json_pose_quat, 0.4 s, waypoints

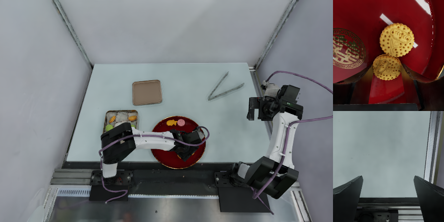R 254 -399 201, 56 0 -83, 1 -100 0, 85. L 129 -52 23, 24 -26 -94, -75 -67 -1, 47. Camera -169 6 959, 51 3 -86, 2 -100 -2
{"right": {"position": [0.254, -0.399, 0.201], "rotation": [0.002, -0.955, -0.003, -0.295], "gripper": 0.085}, "left": {"position": [0.129, -0.052, 0.023], "rotation": [0.070, 0.898, -0.403, 0.164], "gripper": 0.047}}

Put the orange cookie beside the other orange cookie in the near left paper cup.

{"right": {"rotation": [0.002, -0.956, -0.003, -0.295]}, "left": {"position": [0.131, -0.043, 0.062], "rotation": [0.060, 0.904, -0.392, 0.160], "gripper": 0.036}}
